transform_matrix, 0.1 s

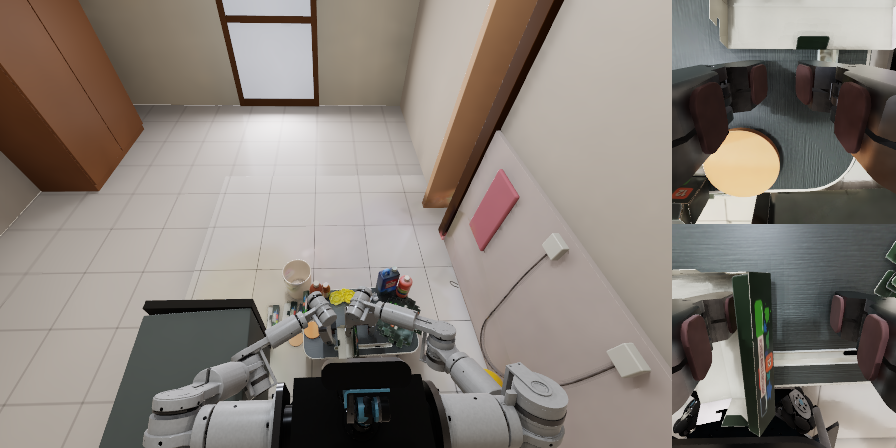R 482 -103 16, 0 -4 -100, -2 -100 4, 101. L 459 40 19, 0 -17 -99, -100 0 0, 39. Camera -86 66 1549, 65 -3 -76, -3 -100 2
right matrix: 1.000 -0.021 0.001 0.482 -0.021 -0.999 -0.038 -0.103 0.002 0.038 -0.999 0.016; gripper: 0.101
left matrix: 0.000 -1.000 0.003 0.459 -0.986 -0.001 -0.168 0.040 0.168 -0.003 -0.986 0.019; gripper: 0.039

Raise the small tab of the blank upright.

right matrix: 1.000 -0.021 0.001 0.482 -0.021 -0.999 -0.039 -0.103 0.002 0.039 -0.999 0.016
left matrix: -0.001 -1.000 0.001 0.459 -0.986 0.001 -0.168 0.039 0.168 -0.001 -0.986 0.017
